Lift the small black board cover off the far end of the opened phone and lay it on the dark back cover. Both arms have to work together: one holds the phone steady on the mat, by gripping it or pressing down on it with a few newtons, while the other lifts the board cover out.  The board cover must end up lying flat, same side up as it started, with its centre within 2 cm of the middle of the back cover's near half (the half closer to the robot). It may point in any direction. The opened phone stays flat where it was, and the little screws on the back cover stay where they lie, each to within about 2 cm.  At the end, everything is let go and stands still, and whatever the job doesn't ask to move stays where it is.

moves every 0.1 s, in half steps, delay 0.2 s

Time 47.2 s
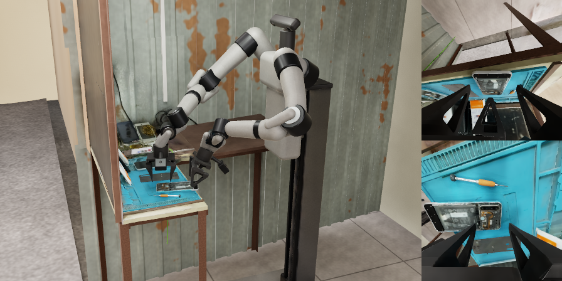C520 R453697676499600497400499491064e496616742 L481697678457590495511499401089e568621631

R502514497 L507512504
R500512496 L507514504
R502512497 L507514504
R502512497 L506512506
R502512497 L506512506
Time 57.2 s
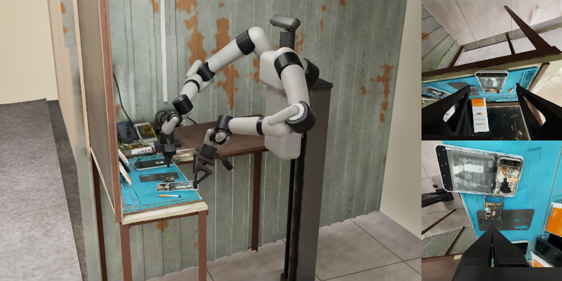C520 R458691698501600496402501481000e492612769 L485694678458591496509500400089e570618629

hold
R499504497500500500540 L497504501
R500508493498502499540 L494506501
R500512493497502501540 L493508503
R500512493497502501529 L493510503
R502514494498502499516 L496512502
R500512493498504499506 L496512502
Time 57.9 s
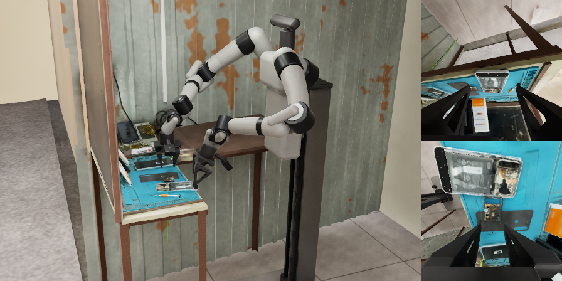C520 R458692697501600495402500481049e492612769 L484694678458591496509500400089e570618629

R498512492 L498510503
R497512493 L497510505
R499512494497502501500 L495510504
R497510493 L495510504
R499512494496502500500 L497510505
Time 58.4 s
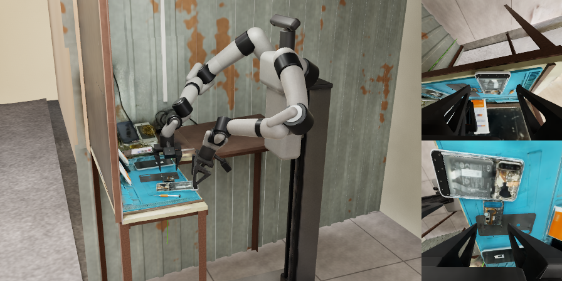C520 R458694695501600495402500482060e492614767 L483696678458591496510500400089e569620630

R500512493 L498510503
R499512494498502499500 L498512503
R499512494498504499500 L496512502
R499508494 L498508503
R499506497 L501506503
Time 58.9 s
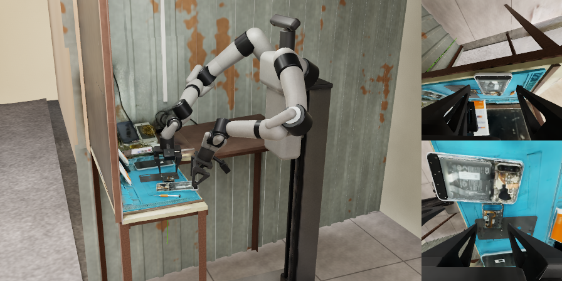C520 R458696694502600493401500484060e493616767 L482697678458591495510500401089e568621630

R498504499 L501504503
R498504499 L501504503
R497504501 L501504503
R497504501 L501504503
hold
hold
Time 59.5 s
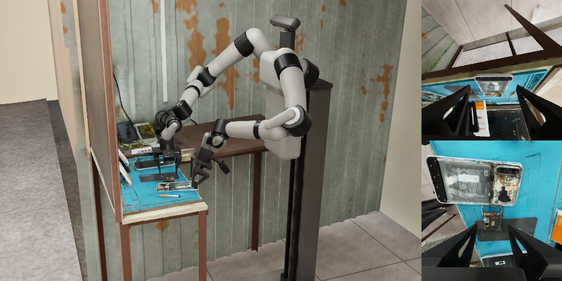C520 R458696694502600492401500485060e493617767 L482698679458591495510499400089e568622631

hold
hold
R500506500 L500502500
R501510498 L500504500
R501508498 L500504500
R501506498 L500504500
